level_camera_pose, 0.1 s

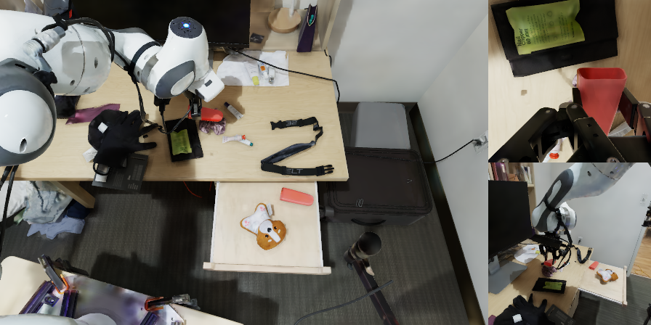R -145 809 589, -7 99 9, -7 -9 99, 41. Camera 928, 0 89 45, 100 0 0
R464702397493599509493491599041

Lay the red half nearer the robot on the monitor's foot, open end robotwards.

R463704406495599514469485594002
